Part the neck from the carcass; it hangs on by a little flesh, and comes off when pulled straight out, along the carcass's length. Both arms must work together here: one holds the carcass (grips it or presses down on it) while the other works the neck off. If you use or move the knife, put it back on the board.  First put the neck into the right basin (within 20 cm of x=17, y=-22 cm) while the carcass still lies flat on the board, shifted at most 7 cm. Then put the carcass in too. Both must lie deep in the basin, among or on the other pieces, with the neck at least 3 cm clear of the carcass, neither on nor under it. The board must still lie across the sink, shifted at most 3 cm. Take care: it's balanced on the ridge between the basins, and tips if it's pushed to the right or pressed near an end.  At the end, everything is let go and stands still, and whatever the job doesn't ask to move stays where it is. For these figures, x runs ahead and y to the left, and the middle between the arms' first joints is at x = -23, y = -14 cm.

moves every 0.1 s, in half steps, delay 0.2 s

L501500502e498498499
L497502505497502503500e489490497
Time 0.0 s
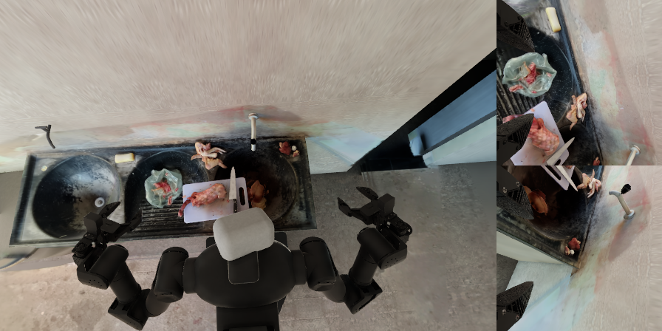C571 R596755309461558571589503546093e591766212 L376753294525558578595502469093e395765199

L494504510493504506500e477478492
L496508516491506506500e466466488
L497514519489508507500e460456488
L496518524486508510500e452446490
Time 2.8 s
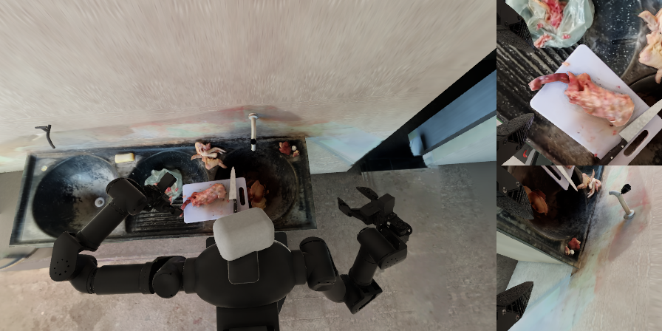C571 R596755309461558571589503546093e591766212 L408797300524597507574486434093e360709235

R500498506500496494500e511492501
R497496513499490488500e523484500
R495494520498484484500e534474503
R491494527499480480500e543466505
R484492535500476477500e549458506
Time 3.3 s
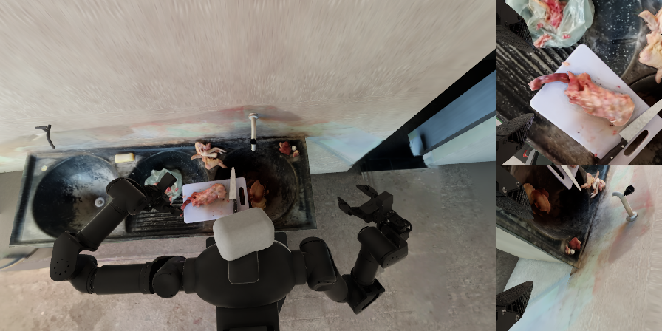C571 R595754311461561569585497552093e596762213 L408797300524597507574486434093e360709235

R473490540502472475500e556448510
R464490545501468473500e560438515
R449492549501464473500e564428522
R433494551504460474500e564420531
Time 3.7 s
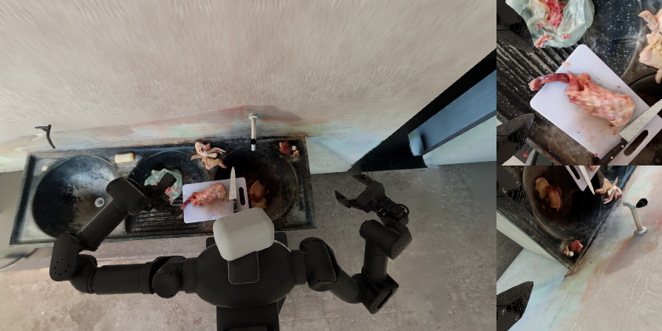C571 R591752318460566563574483565093e604754215 L408797300524597507574486434093e360709235

R414496550505456478500e560414540
R396500546504454482500e555408552
R375506537503452487500e550404563
R358512525500452494500e540402574
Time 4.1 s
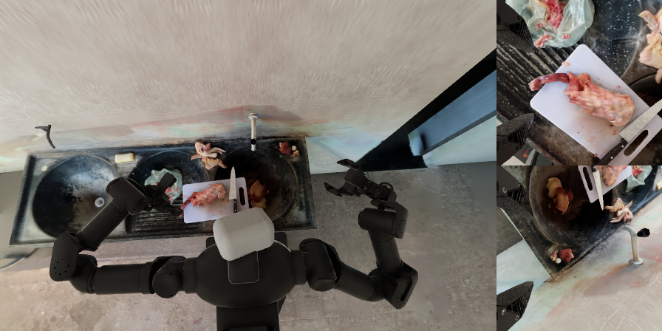C571 R576749329455571554548469582093e616738222 L408797300524597507574486434093e360709235

R344516512499454502500e528400584
R334520499494456510500e516404593
R328524484490460515500e503408605
R325524474486466518500e488414611
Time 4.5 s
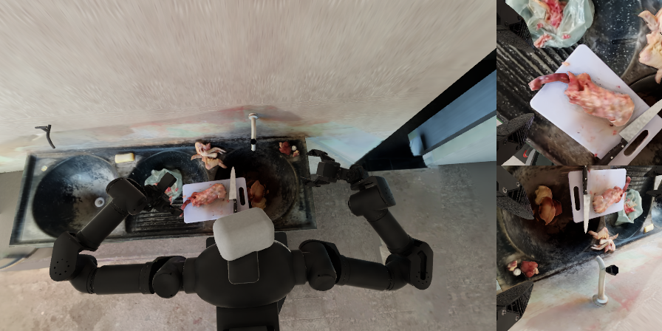C571 R545750334440570538518466592093e624719237 L408797300524597507574486434093e360709235

R327524463481474524500e475426616
R332522458476480527500e461436618
R344526459473490524500e448444617
R350526463471498522500e436456618
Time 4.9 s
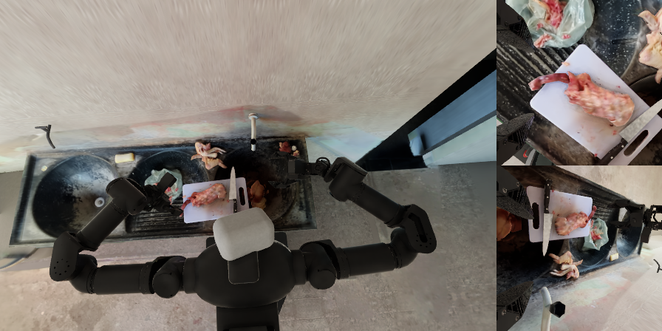C571 R505753328421559514501479598093e619701262 L408797300524597507574486434093e360709235

R358534463466504521500e424470613
R371544472465510517500e417484607
R384554477466516511500e410494598
R394564483467520507500e404504590
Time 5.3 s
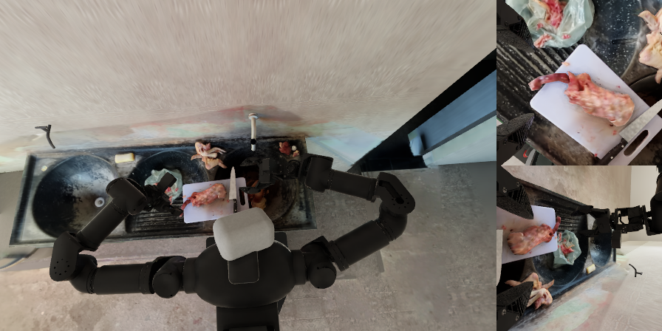C571 R475757322412547505506500600093e605694285 L408797300524597507574486434093e360709235

R407572485468522502500e401512580
R420582486468524498500e402518567
R432586487471526493500e403522557
R444590486475526490500e409526547
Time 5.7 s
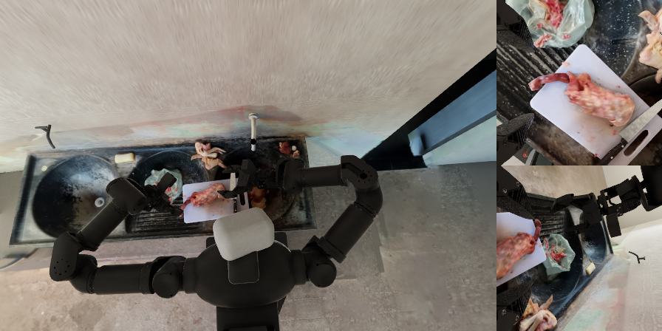C571 R457767320411545509520520596093e589694300 L408797300524597507574486434093e360709235

R455586485480524489500e415528537
R467584484482520488500e423528529
R475574484484518488500e431524520
R484566486489516489500e442522515
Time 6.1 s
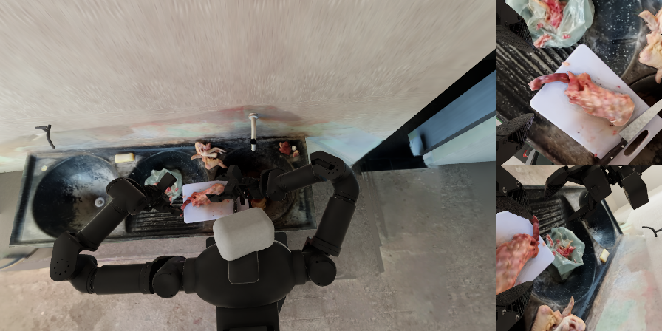C571 R445785318417553518540534585093e570699309 L408797300524597507574486434093e360709235

R488552485491512490500e453520510
R495542489494510491500e467514507
R497522497497506497500e480508503
R499512498e492504502
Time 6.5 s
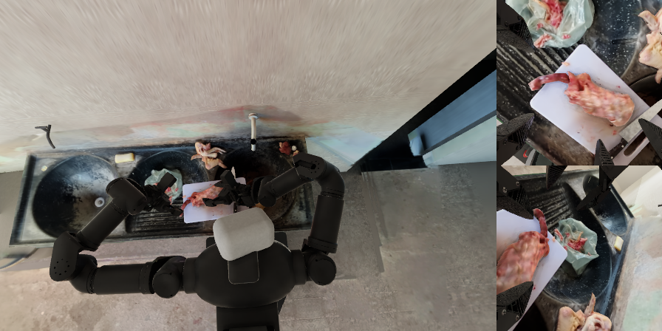C571 R442796315423560522551536578093e560703311 L408797300524597507574486434093e360709235

R502506501
hold
hold
hold
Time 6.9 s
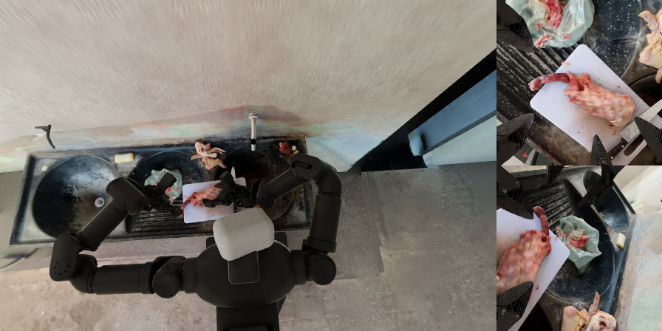C571 R442797315423560522551536578093e558704312 L408797300524597507574486434093e360709236

R498510501499508498460 L501512502499494504460
R497516503499514496460 L503522503498490507460
R493520496497516495460 L506528500495488505460
R493516498497516497460e496542501 L505528503497488505475
R493516496497514497460e502548499 L504528501497488505490
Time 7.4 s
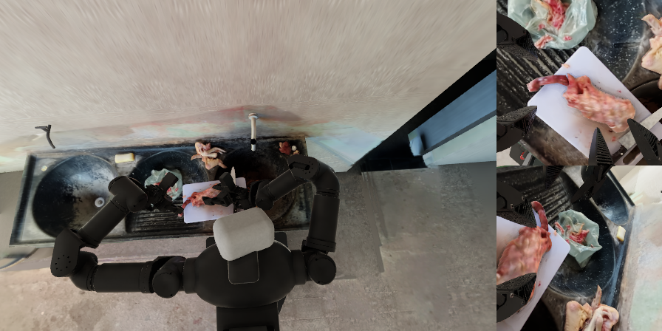C571 R442800317427562529559535573056e557707312 L409800301520598508578488439056e361709239

R494518502497516497460 L504528501495488505500
R493516504499516496467 L504528501495488505500
R492516500499516496481 L504528501498488507500
R492518500497516497495e492548494 L506530498498490507500
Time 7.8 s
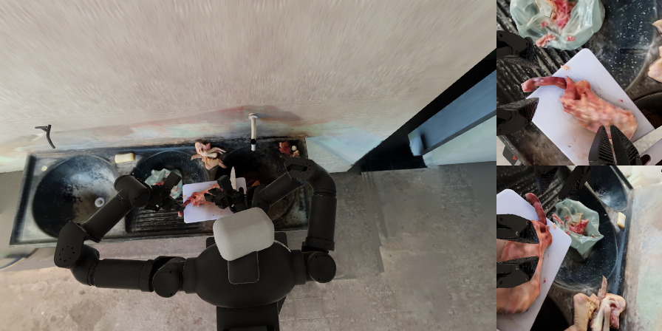C571 R442803317432565535567534566012e555714312 L409804302516598508583491445047e361709243

R492518500497516497500e496556493 L506530498495490505500
R496518501498510501500 L504530499497494503500
R496520499 L501530498
R500520500 L499528496
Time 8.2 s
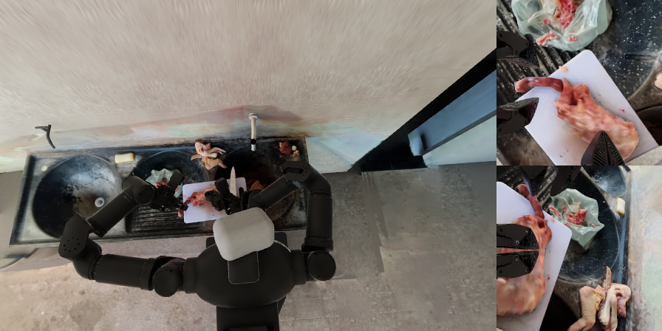C571 R440807317438567541575534558000e553722311 L411810303511599508588494452047e362709247

R501516498e511530493 L501526496
R499508498e514530492 L501516496
R502508501 L501514496
R506510500 L500514500
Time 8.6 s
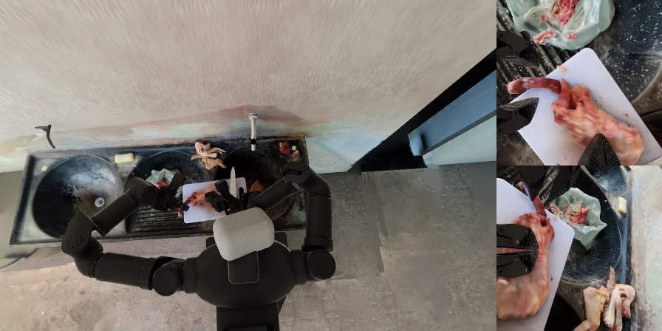C571 R440810316438566541574534558000e553726310 L410815303511599508588494452047e363710248

R508510498 L499514498
R508510498e514522492 L499510498
R508510498e513520493 L499506498500500500460
R506510500 L501502498500500500460
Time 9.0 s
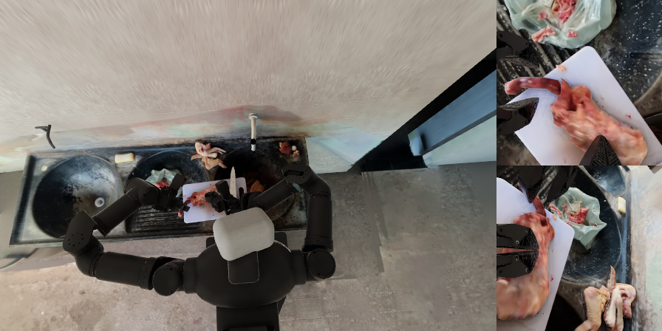C571 R440810316437566541574534558000e555728309 L410817303511599507588494452047e363711249

R506510500 L501502498499500498462
R506508500 L499502498500500500481
R508508500 L498500499500498500488
R506508500 L498500499500500500488
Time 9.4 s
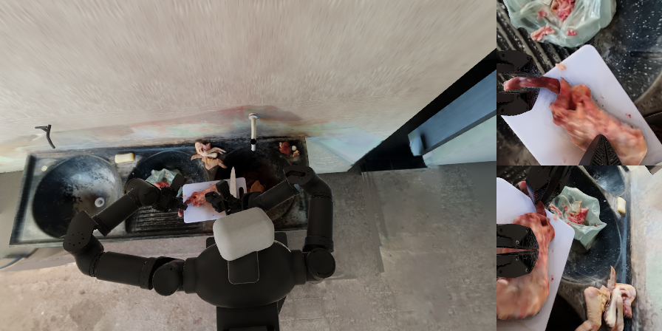C571 R440811316437566541574535558000e556730309 L411817303512599508587493452014e363711249

R506508500 L498500499500500500488
R506508500
R506508498
R506508500 L493500498
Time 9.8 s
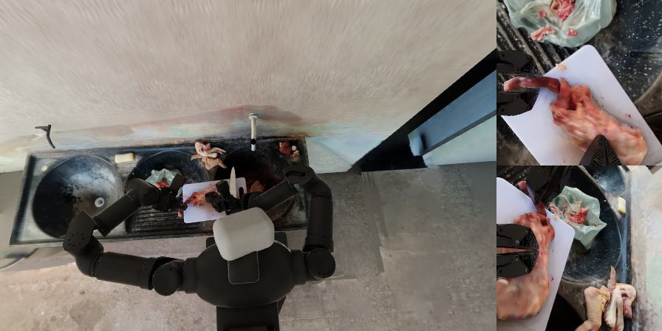C571 R440811316437566541574534558000e556730308 L411817303512599508588493452014e363711249

R506508500 L490498494
R506508500e513518493 L486498493
R508508500e514522492 L484500494
R509508504 L487500497
R509508504 L487500497
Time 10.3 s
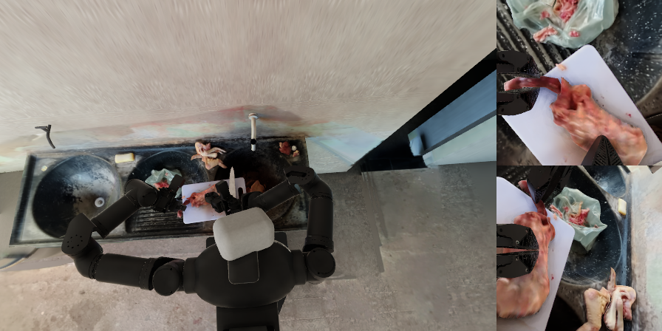C571 R440810316436566541573535558000e557732308 L409817302513599508588493452013e362711247

R510508506 L486500495
R510508506 L486500495
R510508506e511514493 L487500497499500502489
R512510505e513516493 L494500500
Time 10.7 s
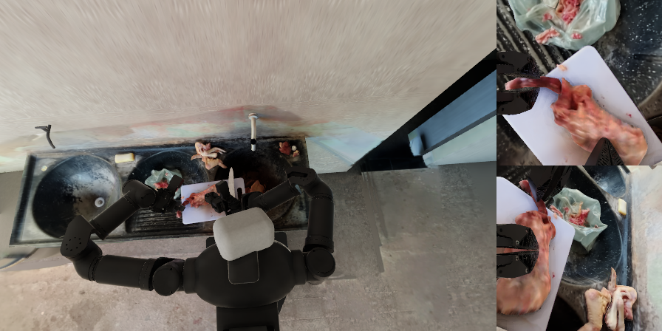C571 R440810316436566541573535558000e558733307 L407817301512599507588493452002e362711245

R510508506 L496498501
R510508506 L498498501
R508508506 L498498501
R508508506 L499498498
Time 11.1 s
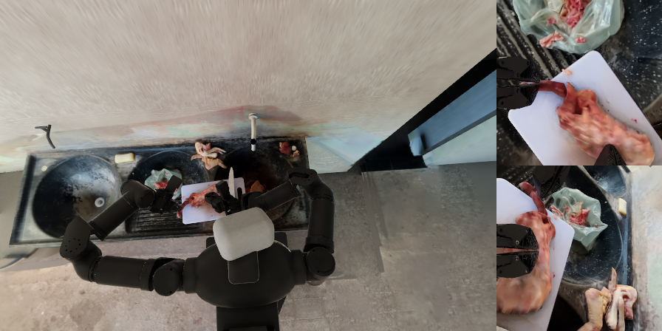C571 R440811316437566541574535558000e559735307 L405817301511599507588494452000e362711245

R507508504 L499498498
R507506504e509514494 L500498500
R507506504e509514494 L500498500
R507506504
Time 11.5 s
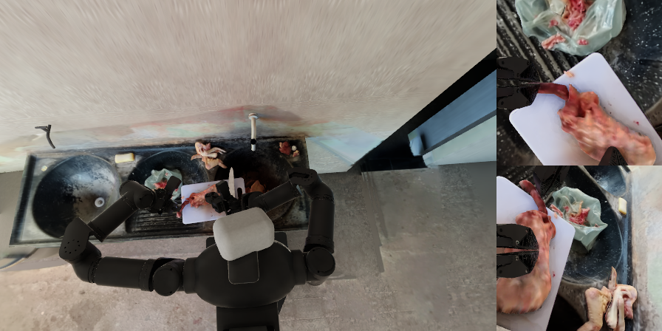C571 R440811316437566541574534558000e559735307 L404817300511599507588494453000e361711244

R507506504 L502498499
R505506505
R505506505 L502498499
R507506504 L500498500
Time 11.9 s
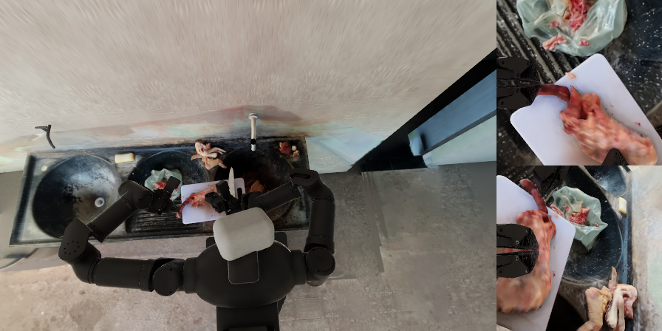C571 R440811316437566541574535558000e560736306 L404817300511599507588494453000e361711243

R507506502e507512494
R505506503e507512494 L505498503
R505506505 L505498503
R505506505 L505498503
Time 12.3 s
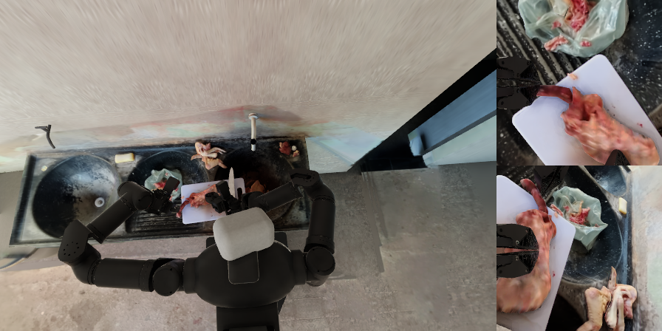C571 R440811316437566541574534558000e561737305 L403817299511599507588494453000e361711242

R505506503 L503498503
R505506503 L503498503
R507506502
R507506502
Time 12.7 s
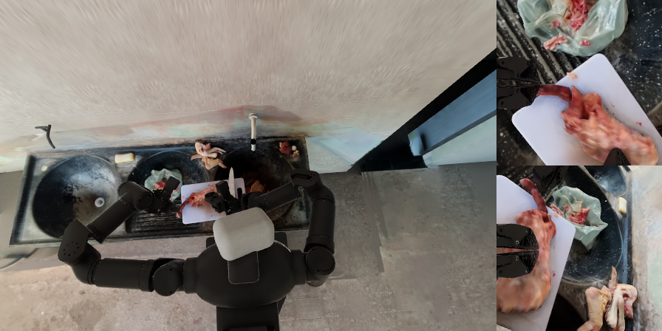C571 R440811316437566541574534558000e561737305 L403817299511599507588493452000e361711242

R505506503
R505506503 L501488502
R507506502 L501476502
R507506502 L499476502
R507506502 L506482507501504502538
R507506502 L515486510501506504538
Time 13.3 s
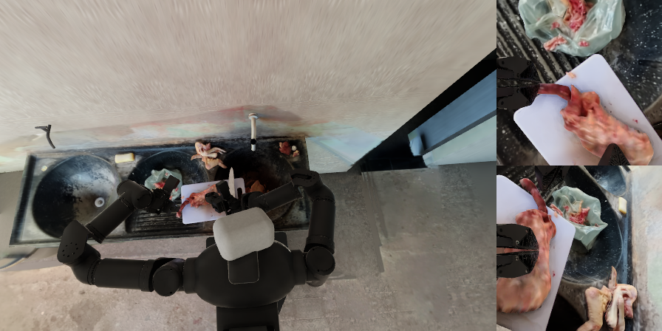C571 R440811316437566541574534558000e561737305 L404814300511599507588493452000e361711243

R507506502 L520488513501508504532
R507506502 L513492509499506502514
R507508502 L511498510499506504500
R507508502e508514492 L511502511502506506500
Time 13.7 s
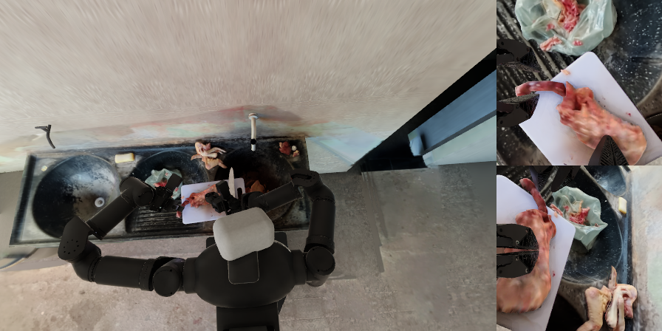C571 R440811316437566541574534558000e561738305 L407811302510599507586495448037e362710246

R507508502e508516492 L515504509499508504500
R507508502 L514504505499508502500
R507508502 L507504502
R507510502 L502508499
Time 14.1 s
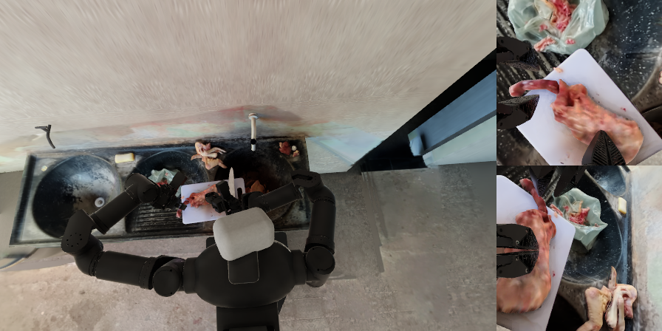C571 R440811316437566541574535558000e562739304 L409811304507599507583498445038e363709250

R509510502 L501512498
R509510502 L499516498
R509510502 L499516498
R509510502 L499514496
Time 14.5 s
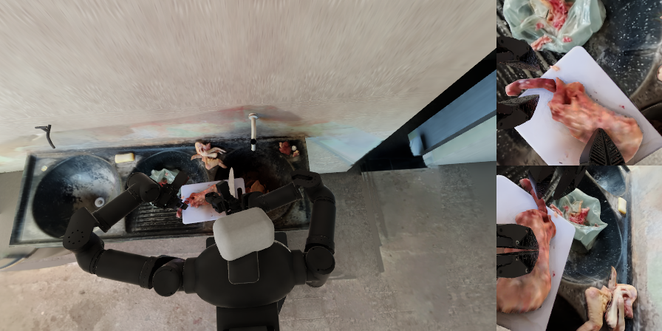C571 R440811316437566541574535558000e562739304 L410813305507599507583498444038e364709252

R509510502 L499512496
R509510502 L499510496
R509512502e506512492 L497510497
R509512502e508514492 L497510497
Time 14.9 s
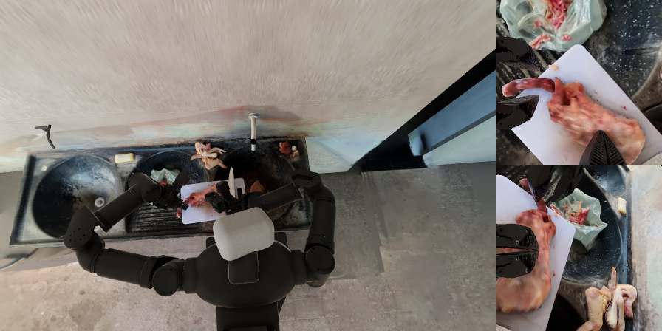C571 R440811316437566541574535558000e562740304 L410814305507599507583498444038e364710253

R509512502 L499510496
R509512502 L499508498
R511512501 L498508499
R511512501 L498508499
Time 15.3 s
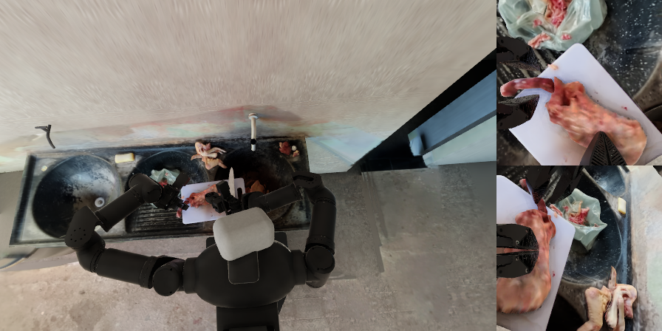C571 R440811316437565541574535558000e562741303 L410816305507599507583498444038e364710253

R511512501 L499508496
R509512502 L499508496
R508512500 L497508497
R510512499 L497508497
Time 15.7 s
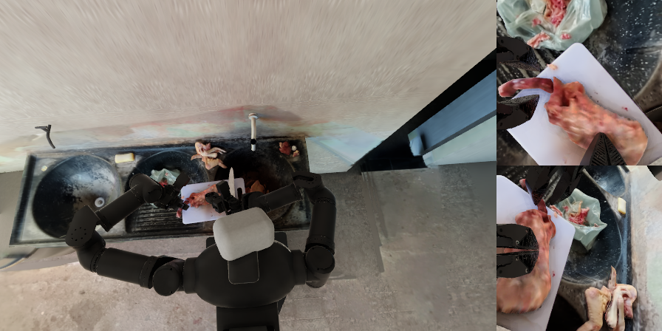C571 R440811316437565541574535558000e562741303 L410817305507599507583498444038e364710253

R511512501 L497506497
R509512502 L499508496
R509512502 L499508498
R510512499 L497508497
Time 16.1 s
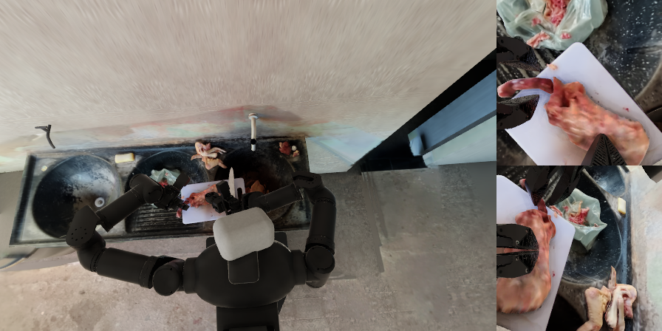C571 R440811316437565541574535558000e563741303 L410817305507599507583498444038e364710253

R510512499e506510492 L498504499498500501463
R511512501 L499504496498498501463
R509512502 L499504496498500501472
R509512502 L494504500501500502485
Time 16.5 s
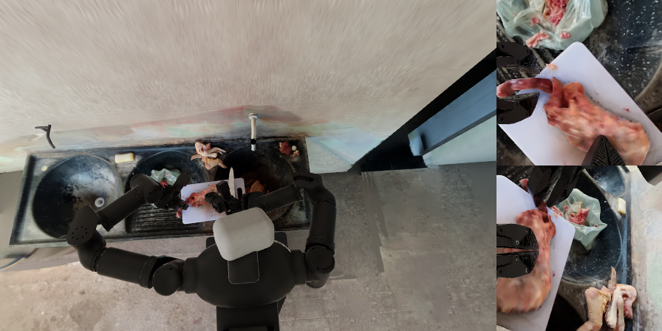C571 R440811316436565541574535558000e563741303 L411818305508600506583497444016e364711254

R511512501 L494502500501500502485
R511512501 L494502500501500502485
R511512501 L494502500
R511512501 L496502499
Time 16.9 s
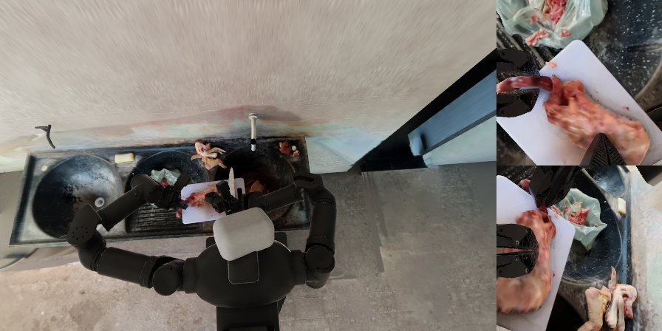C571 R440811316436565541574535558000e563742303 L411818305507599507583498444016e364711254

R511512501 L496502499
R511512501 L495502497
R511512501 L495502497
R511512501 L496502499
R511512501 L496502499
R511512501 L496502499
R512516499 L495500497499498502490
R514522498 L495500497
R516524498 L493500498
R516524498 L491500496
R518524497498502494500 L488500493
R518524497498502494500 L483500490
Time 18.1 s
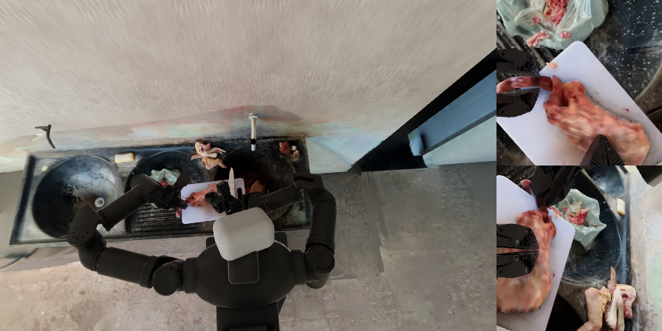C571 R440811316436564542573535558000e563742302 L410818305507600507583498444016e364711253

R518524497498502494500 L485500491
R518524497498500492500 L489500490
R518524497498500492500 L494500493
R518524497498502492500 L494498493
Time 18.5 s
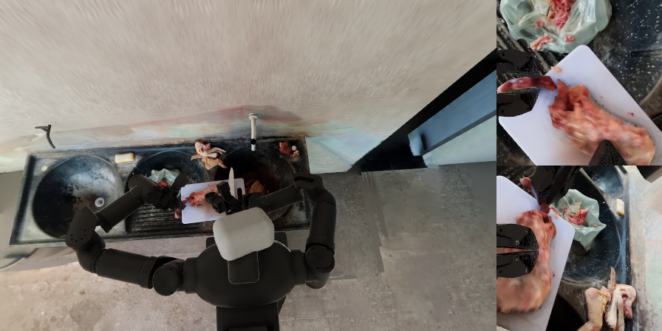C571 R440811316436564542573536558000e563742302 L407818304506600507583499445016e364711252

R518524497498502494500 L496498493
R518524497498502494500 L498498492
R518524497498500494500 L498498494
R518524497498500492500 L498498494
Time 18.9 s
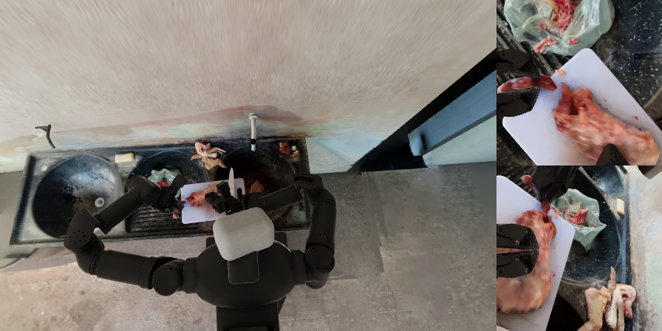C571 R440811316436564542573535558000e563742302 L405818303505600507583499445016e363711250

R518524497498500492500 L500498494
R518524497498502492500e506510492 L501500496
R518524497498502492500e506510492 L501500496
R516524498498502494500 L501498496
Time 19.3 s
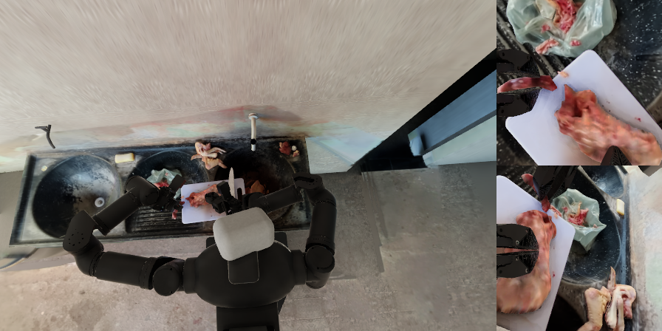C571 R440811316436564542573535558000e563743302 L404818303505600507583499445015e363711249

R516524498498500494500 L500498494
R516524498498500494500 L501498496
R518524497498500494500 L501498496
R518524497498500492500 L501498496
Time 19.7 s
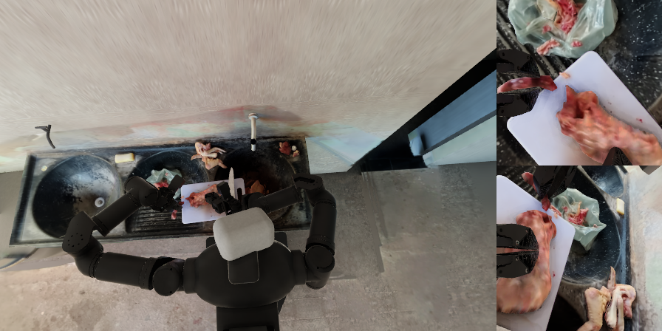C571 R440811316436564542573535558000e564743302 L404818302505600507583499445015e363711248

R516524498498500492500 L501498496
R516524498498500492500 L501498496
R518524497498502492500 L501498496
R518524497498502494500 L503498495
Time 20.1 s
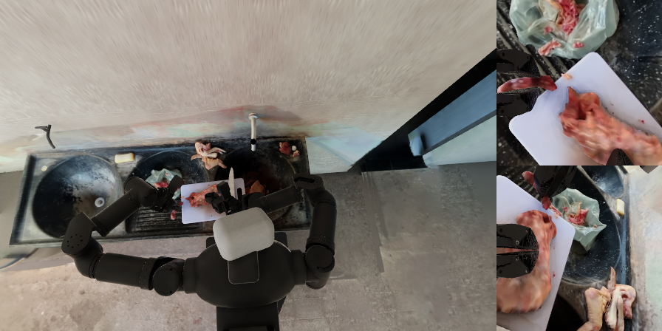C571 R440811316436564542573535558000e564743302 L403818302505600507583499445015e362711248

R516524498498502494500 L505498497
R516524498497500495500 L506498498
R516524498496500493500 L506498498
R518524497498500492500 L506498498
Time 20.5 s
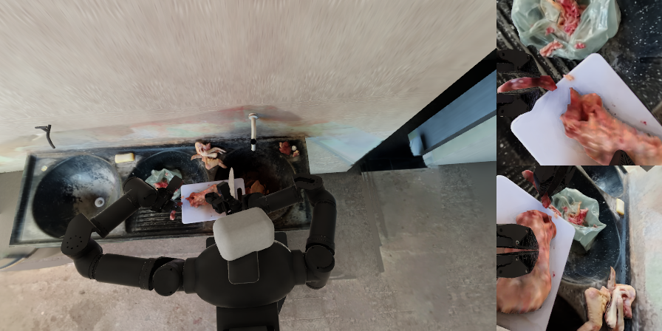C571 R440811316436564542573535558000e564744302 L402818302505600507583499445015e362711247

R518524497498500492500 L506498498
R518524497498502492500 L504500499
R516524498498502492500
R516524498498500494500
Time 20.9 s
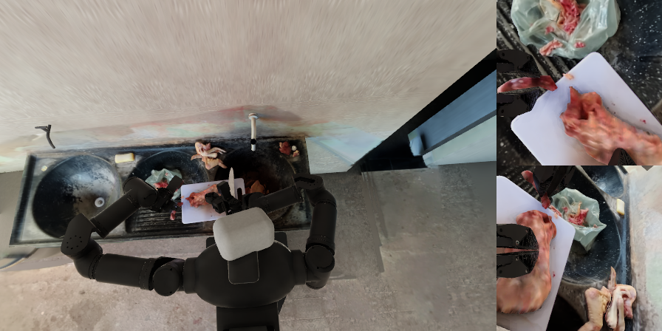C571 R440811316436564542573536558000e564743302 L402818301506600506583499445015e362711247

R518524497498500494500
R518524497498500494500
R518524497498502492500
R518524497498502492500
